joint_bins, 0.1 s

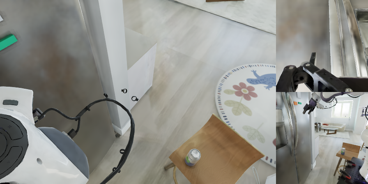R joints 71 -17 -56 -114 -20 144 5, 651 114 1278, 62 18 -76, -27 96 1, 88. Camera 299 -35 1710, 50 -35 -79, -58 -82 0

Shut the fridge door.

done
